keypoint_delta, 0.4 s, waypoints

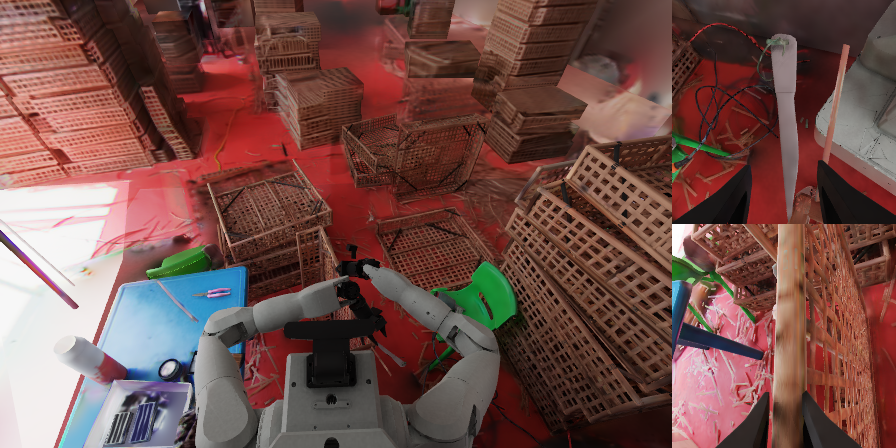R 2 1121 803, -59 66 47, 81 50 31, 19. L 141 1047 455, 52 69 -51, -77 12 -62, 41. Camera 1486, -1 72 69, 100 1 0

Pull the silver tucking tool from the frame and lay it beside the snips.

R499500500516510505485490494 L532531467501498500495500493
